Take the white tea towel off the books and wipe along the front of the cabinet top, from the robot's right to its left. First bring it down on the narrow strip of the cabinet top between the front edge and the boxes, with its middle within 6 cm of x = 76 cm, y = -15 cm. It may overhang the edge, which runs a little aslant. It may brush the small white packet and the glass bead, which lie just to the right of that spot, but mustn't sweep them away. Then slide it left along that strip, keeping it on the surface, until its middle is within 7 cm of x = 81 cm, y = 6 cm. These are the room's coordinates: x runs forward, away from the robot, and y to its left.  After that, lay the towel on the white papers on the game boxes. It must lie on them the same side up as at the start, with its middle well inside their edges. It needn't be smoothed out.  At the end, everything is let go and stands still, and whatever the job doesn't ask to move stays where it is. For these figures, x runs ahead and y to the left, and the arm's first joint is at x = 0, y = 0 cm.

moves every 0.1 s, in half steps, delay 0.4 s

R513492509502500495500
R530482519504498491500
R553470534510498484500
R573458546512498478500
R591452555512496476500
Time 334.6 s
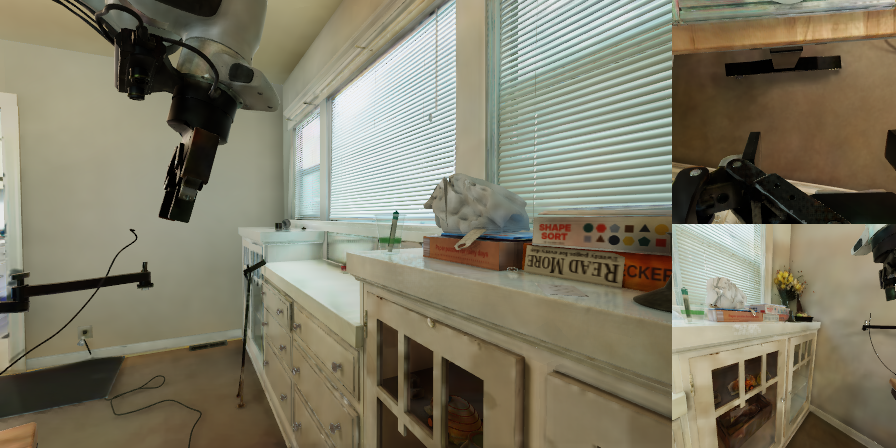C501 R444505350477596486444499583088e367417288

R602448560512496476500
R617446568513496473500
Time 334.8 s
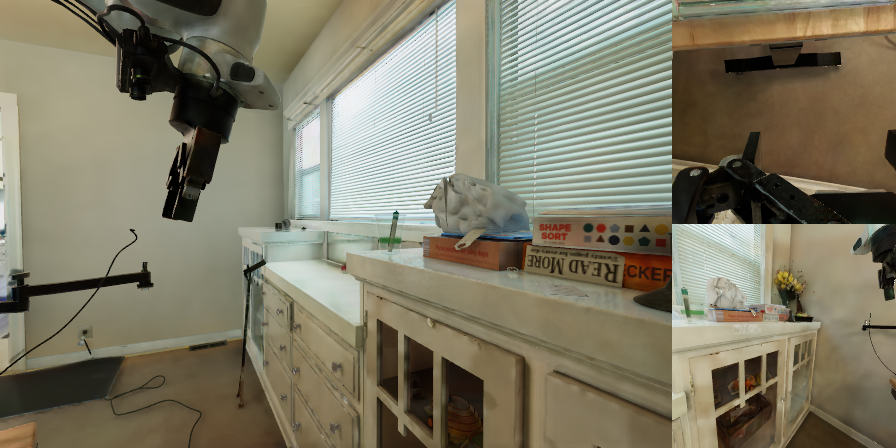C501 R445505350478597486444499583088e367417288

R630442575513496473500
R650436588517496471500
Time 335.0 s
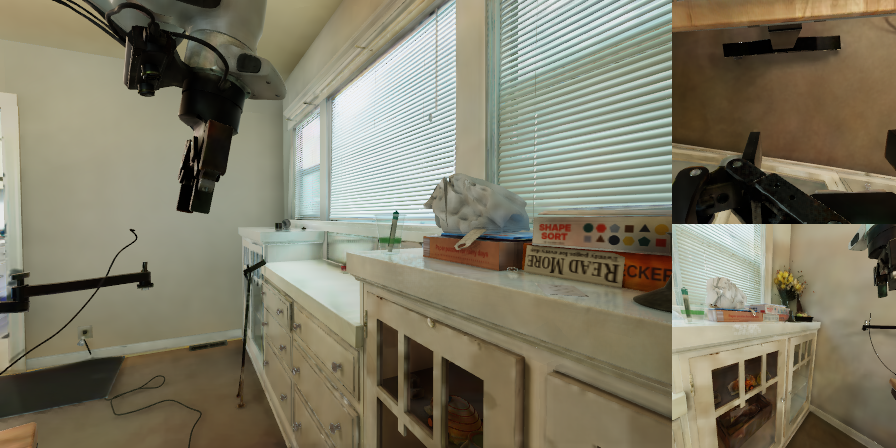C501 R450502354484598491444498583088e368417288

R666432598519498470500
R686428606520498468500
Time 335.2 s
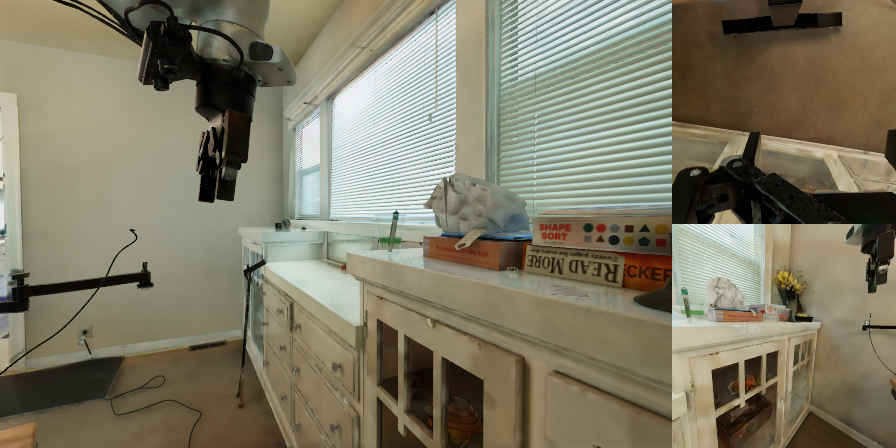C501 R457498359491599495443499582088e369416289

R699428610520498468500
R705432614519496466500
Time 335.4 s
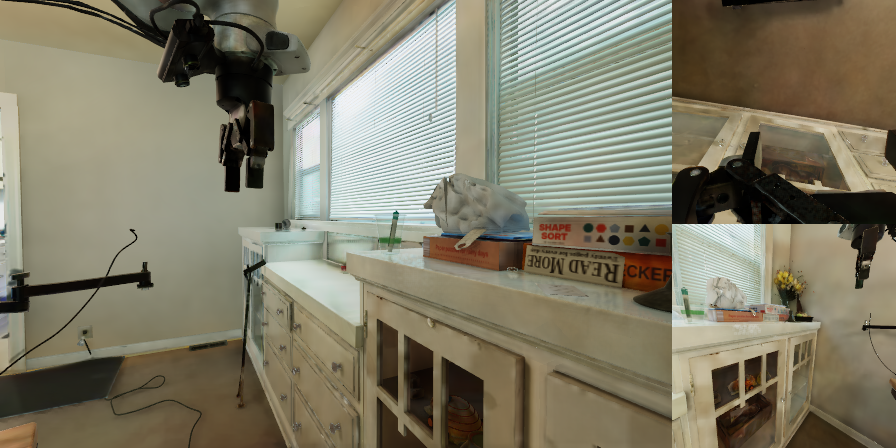C501 R466494364498600500443499582088e372415292

R708436614520496468500
R702444611516496470500
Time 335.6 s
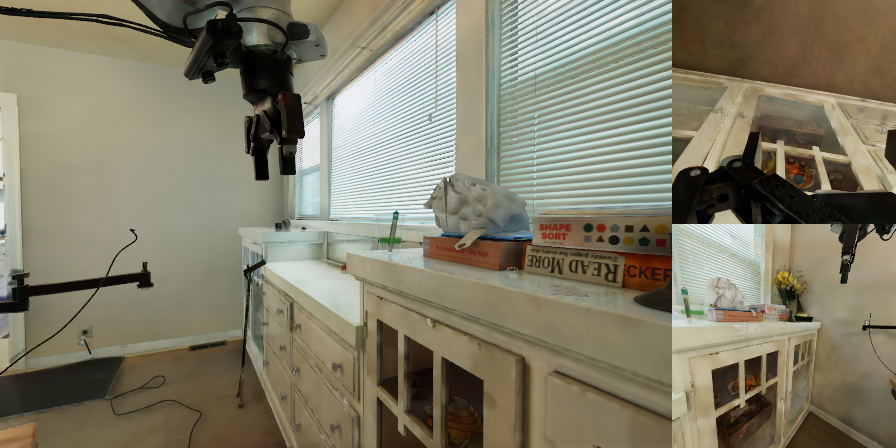C501 R476489372507600506443499582088e377413295

R695452606515498472500
R687460605514498475500
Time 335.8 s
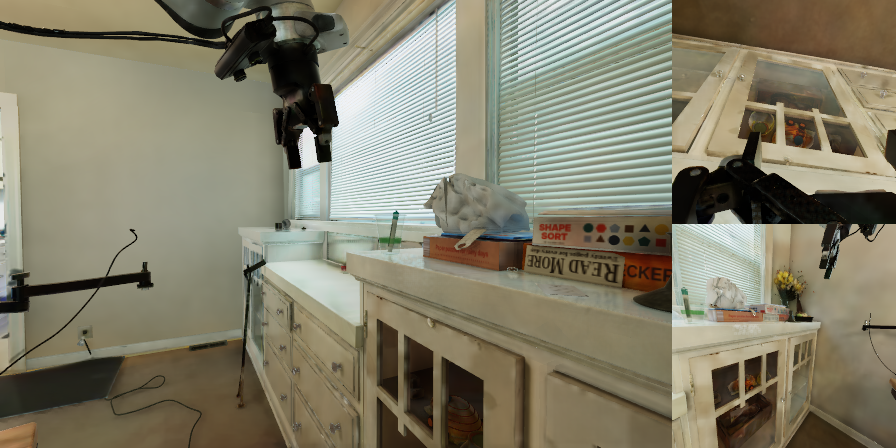C501 R486485378513598511443498582088e381412298

R685466604512498476500
R679472602512496478500
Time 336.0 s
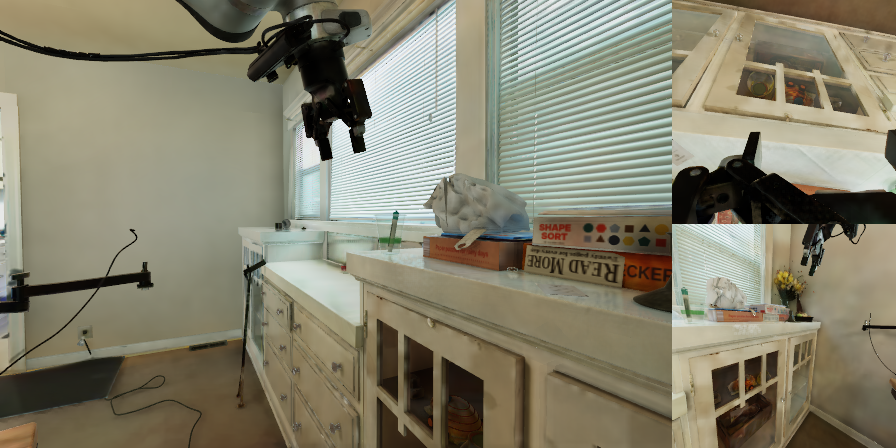C501 R503479388524595518443498582088e391411305

R675476602512496480500
R650480588510496484500
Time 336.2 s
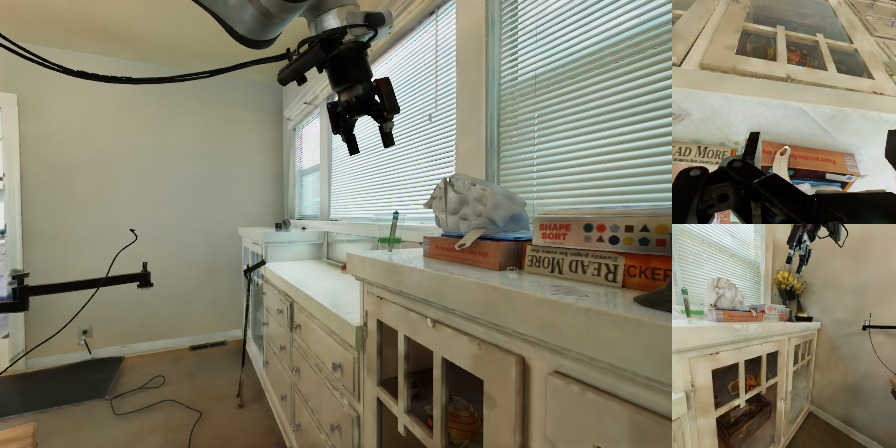C501 R516475396531592523443499582088e398412311

R628484576509496487500
R587486552507496492500
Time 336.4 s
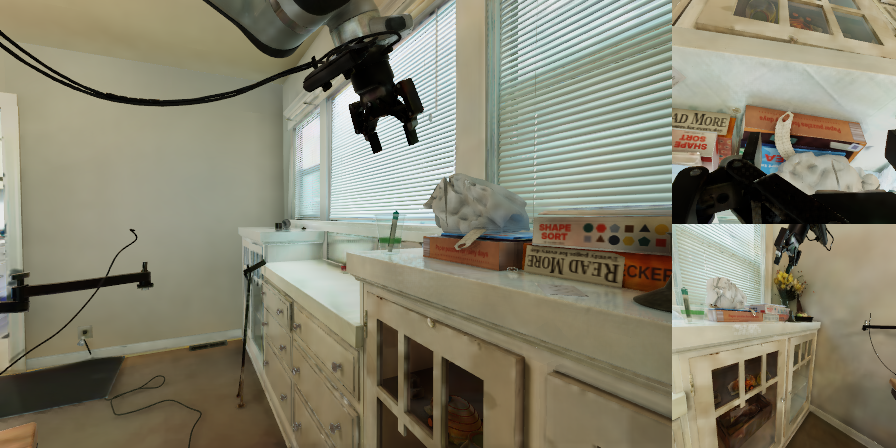C501 R525473401535590525443499582088e404413315

R555486533504496496500
R531486518
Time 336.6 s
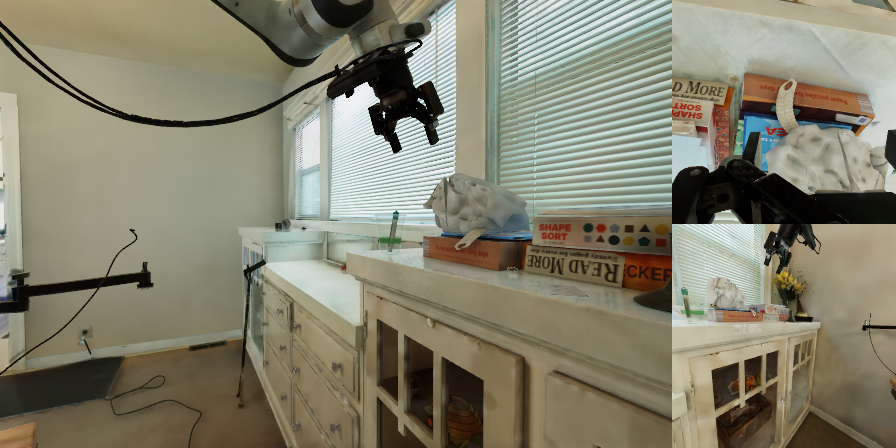C501 R539472409541587528443500582088e414417323

R518486509
R513490504
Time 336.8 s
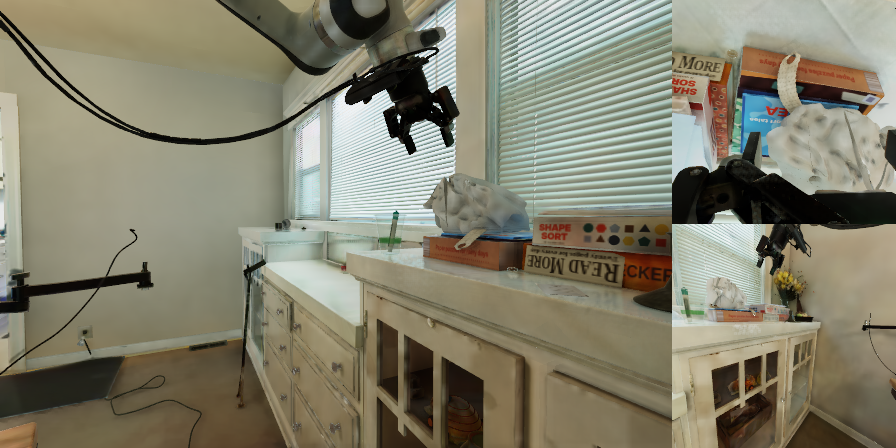C501 R547471414543585529443500582088e420420327

R511494504
R508498503
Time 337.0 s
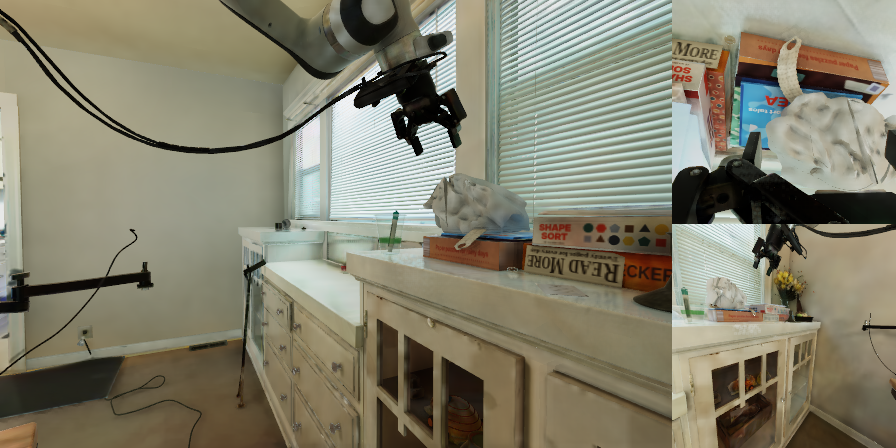C501 R550471417544584530443500582088e423422329

R505502502
hold
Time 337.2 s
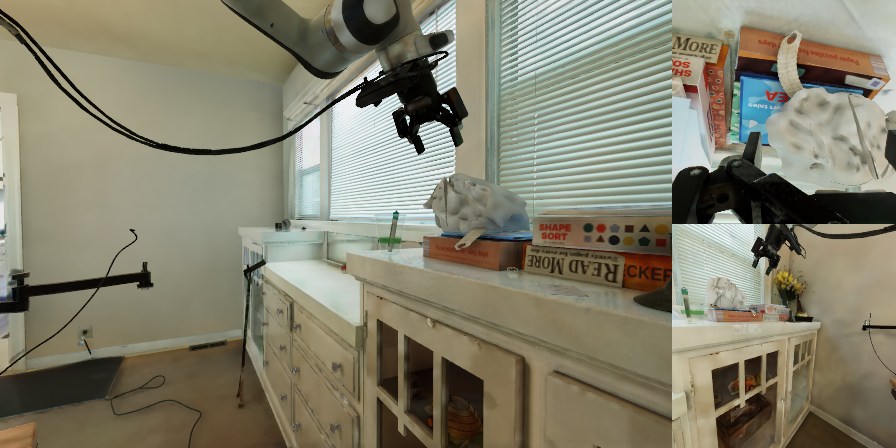C501 R551470417545584531443500582088e423422330

hold
hold
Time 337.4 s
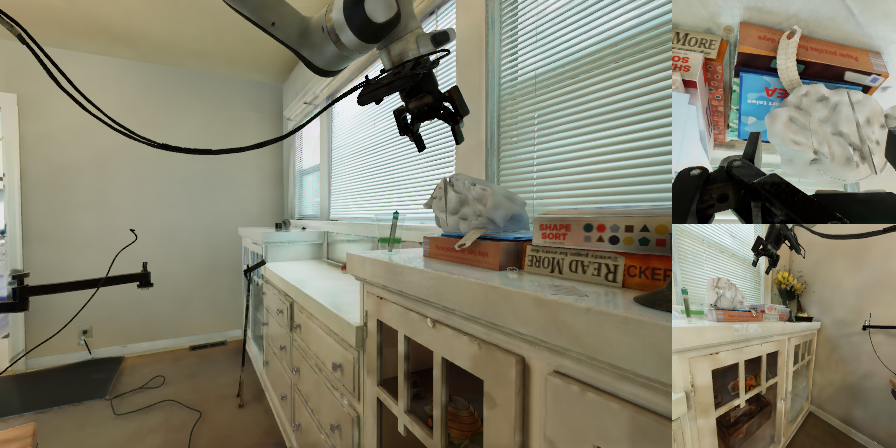C501 R552470417545584532442500582088e424422330

R496498497
R496498497
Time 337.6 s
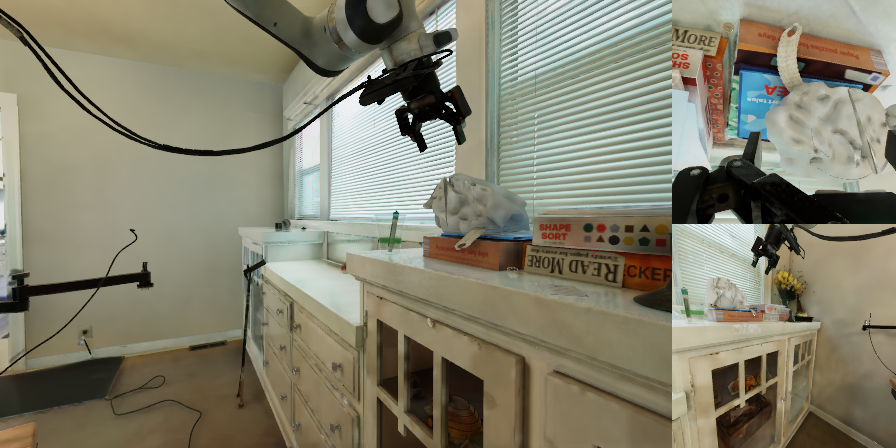C501 R552470418545584532442500581088e424423330

hold
hold
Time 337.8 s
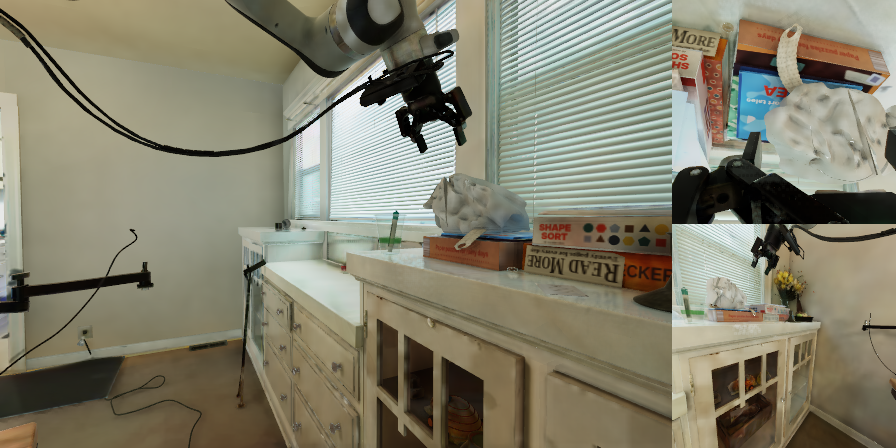C501 R553470418544584532442500581088e425423330

hold
hold
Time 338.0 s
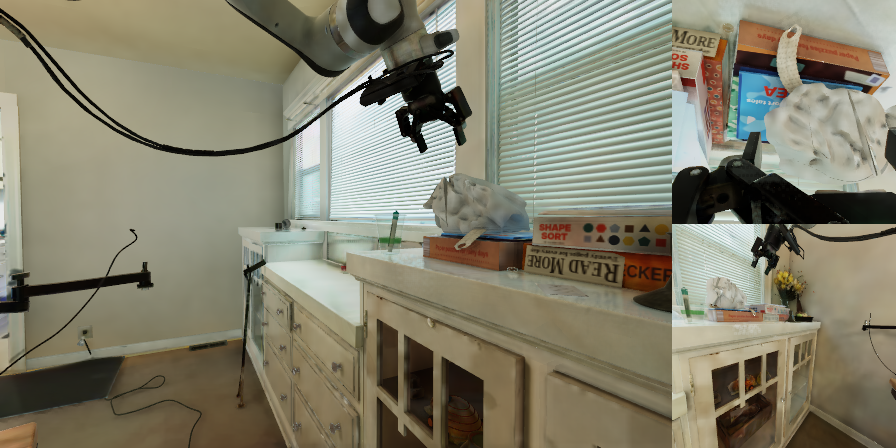C501 R553470418544584532442500581088e425423331

hold
R501512524505486493494
R503524550512472487494
R508542579519456479489
R514558594523448475494
R517570597525444474490
